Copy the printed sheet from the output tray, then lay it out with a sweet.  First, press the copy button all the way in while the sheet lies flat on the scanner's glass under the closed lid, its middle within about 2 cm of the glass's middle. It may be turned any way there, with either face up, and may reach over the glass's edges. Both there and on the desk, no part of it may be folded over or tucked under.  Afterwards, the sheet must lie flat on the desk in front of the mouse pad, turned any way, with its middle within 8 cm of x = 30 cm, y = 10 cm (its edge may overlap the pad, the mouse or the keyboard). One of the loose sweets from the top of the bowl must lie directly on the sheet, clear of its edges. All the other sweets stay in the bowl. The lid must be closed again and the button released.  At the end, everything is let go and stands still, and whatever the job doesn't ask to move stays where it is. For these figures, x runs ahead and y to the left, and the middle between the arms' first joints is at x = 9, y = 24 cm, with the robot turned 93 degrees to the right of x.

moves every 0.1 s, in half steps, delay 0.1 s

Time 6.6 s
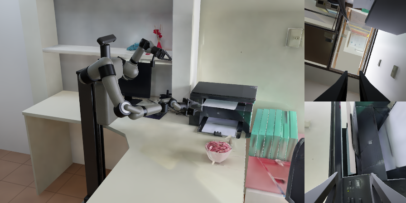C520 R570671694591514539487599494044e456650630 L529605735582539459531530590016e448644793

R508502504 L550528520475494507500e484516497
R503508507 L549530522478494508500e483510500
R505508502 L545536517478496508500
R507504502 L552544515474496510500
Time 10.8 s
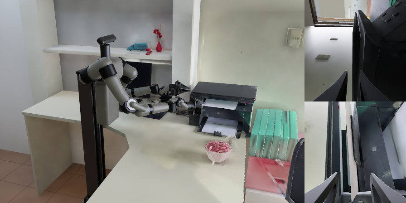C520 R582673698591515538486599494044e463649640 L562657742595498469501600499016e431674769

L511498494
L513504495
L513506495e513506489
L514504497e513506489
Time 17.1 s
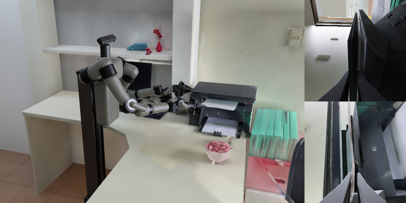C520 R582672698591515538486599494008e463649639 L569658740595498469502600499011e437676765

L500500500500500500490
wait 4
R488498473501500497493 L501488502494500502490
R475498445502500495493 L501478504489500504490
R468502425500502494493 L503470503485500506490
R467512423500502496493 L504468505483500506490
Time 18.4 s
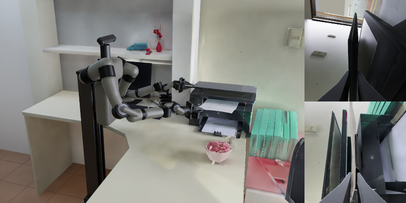C520 R573670676592507538495600494008e451651624 L569650741595499469496599484011e439677762

R465504430500500494493e448520468 L505468507483498506490e513508478
R465494440493498492493 L506466511483498506490e516508475
R468474448482496487493 L507462512481498507490
R481466460482498487493 L506468511485500506490
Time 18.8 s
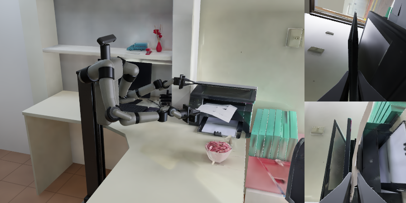C520 R567668664592503539501600490008e443651617 L570644743595501470491596474011e441678759

R486454467478498487493 L507466512483500506490
R487440471472496483493 L510462515479500508490
R490424467473496478493 L511460517479498508490
R492428462476498477493 L511462517481498507490
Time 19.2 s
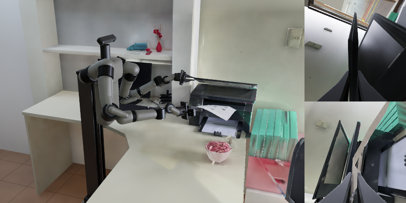C520 R565657657591499541512596475008e439646611 L571637745595502470487592463011e445678757

R494446472483500483493 L507470514484500504490
R499446475493502481493 L507472512486500503490
R503438469502506476493 L509470514485500506490
R506438466504506475493 L510470515485500506490e529500481
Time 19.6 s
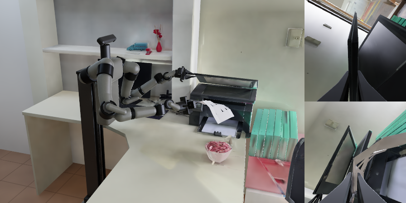C520 R565647652591490540524592468008e438642607 L572633748595502470484588456011e448678755

R511442472511508479493 L511468517483500506490e532498477
R516448479517512483493 L511468519481500507490
R514460486517510487493 L510474515485500506490
R516470496522508492493 L511474517485500506490
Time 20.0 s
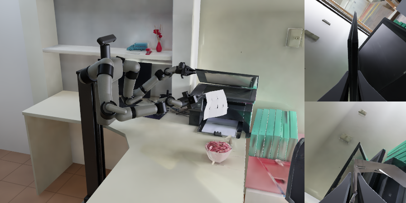C520 R568633647591473533536589473008e440644609 L574627752595504470480582446011e454677752

R523466494531512491493 L514468525481500507490
R526458497536514489493 L515464529478500508490
R526462497537514491493 L515466529478500508490
R516480496522508496493 L511480517487500505490
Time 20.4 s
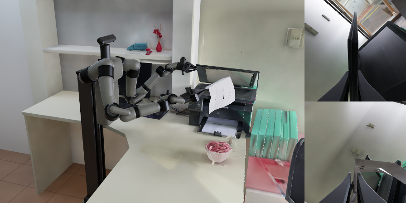C520 R573624646590461518541591489008e444648614 L576622757595505470475572436011e460676751

R504496499508502499493 L507490506
R500506496 L503496501
R500506496 L503496501
R499506496 L503496501
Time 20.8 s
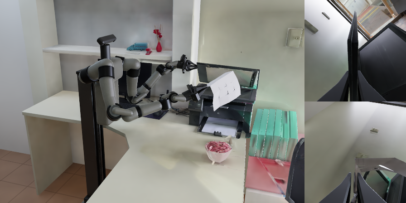C520 R573623647590460516542591492008e445650617 L576621758595505470475571434011e462675751

R499504496 L503496501
R499506498 L503496501
R499504498 L503496501
L503496501
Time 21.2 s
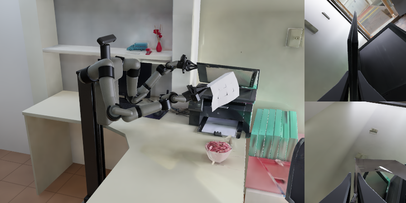C520 R573624646590460516541591492008e445650617 L576621758595505470475571434011e462675751

L503496501
L503496503
L503496501
L503496501
R520494520503502503493 L503496501
R539488543505504507493 L503496501
R540482549505502507493 L503496501
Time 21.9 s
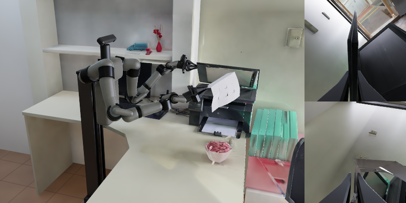C520 R577625646592463511538592494008e448650619 L576621758595505470475571434011e462675751

R538470561504500505493 L503496501
R545474558504502505493 L503496501
R539482554504500505493 L503496501
R532492558503498507493 L503496501
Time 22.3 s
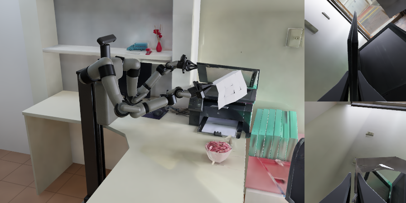C520 R585621656593465509535594498008e457648626 L576621758595505470475571434011e462675751

R533506565502496512493 L503496501
R526510559502496512493 L503496501
R513518559500492513493 L503496501
R508536555499490515493 L503496501
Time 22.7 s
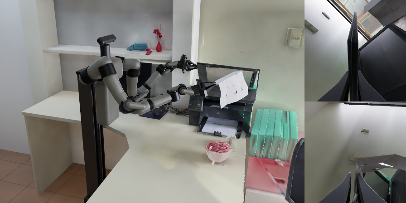C520 R589624665595471509529596500008e462646632 L576621758595505470475571434011e462675751

R505542549499490513493 L503496501
R502544552499488513493 L503496501
R500548558500486517493 L503496501
R499546554499488515493 L503496503
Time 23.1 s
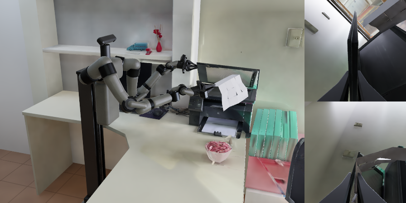C520 R590632674597481516519598501008e463646635 L576621758595505470475571434011e462675751

R494542553499488513493 L503496501
R490550559499484515493 L503496501
R489546555499486515493 L503496501
R487546552497486516493 L503496501
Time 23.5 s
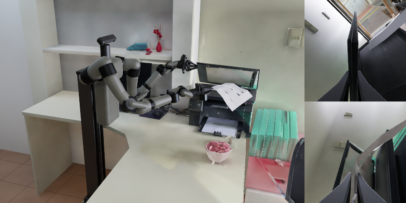C520 R589641683597489523511599502008e464646637 L576621758595505470475571434011e462675751

R486548561497484516493 L503498501
R489542555496486512493 L503496501
R494540558496488512493 L503496501
R498544563495486515493 L503496501
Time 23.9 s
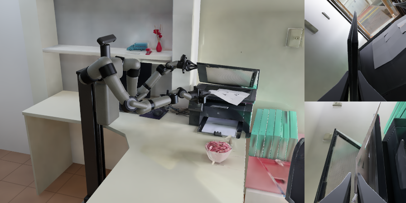C520 R588649691595498530502600501008e465647639 L576621758595505470475571434011e462675751

R497536561496486512493 L503496501
R504524552495488510493 L503496501
R511518547495490508493 L503496501
R510514543496492506493 L503496501
